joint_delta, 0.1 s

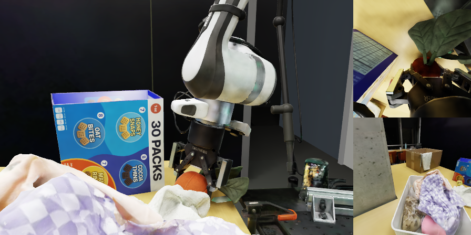R joints -35 27 12 -138 44 174 -119, 460 -218 27, 22 7 -97, -77 63 -13, 75. Camera 538 471 357, -6 -97 -22, -100 6 0

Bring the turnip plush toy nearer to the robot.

R471507529501518513470460
